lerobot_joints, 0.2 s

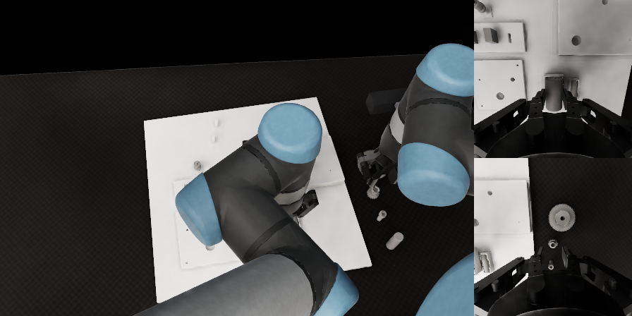R joints -199 -76 119 -133 -90 -27, 507 -277 74, 0 0 -100, 15 -99 0, 33. L joints -231 -70 115 -135 -90 -60, 434 -75 52, 0 0 -100, 15 -99 0, 30. Camera 153 -8 760, 50 0 -87, -1 -100 0
{"right_j1.pos": -198.6, "right_j2.pos": -76.2, "right_j3.pos": 119.0, "right_j4.pos": -132.8, "right_j5.pos": -89.8, "right_j6.pos": -27.1, "right_grip.pos": 39, "left_j1.pos": -231.3, "left_j2.pos": -70.4, "left_j3.pos": 114.7, "left_j4.pos": -134.5, "left_j5.pos": -89.8, "left_j6.pos": -59.6, "left_grip.pos": 36}

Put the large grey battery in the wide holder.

{"right_j1.pos": -198.6, "right_j2.pos": -76.2, "right_j3.pos": 119.0, "right_j4.pos": -132.8, "right_j5.pos": -89.8, "right_j6.pos": -27.1, "right_grip.pos": 39, "left_j1.pos": -231.4, "left_j2.pos": -70.1, "left_j3.pos": 114.9, "left_j4.pos": -135.0, "left_j5.pos": -89.8, "left_j6.pos": -59.6, "left_grip.pos": 1}
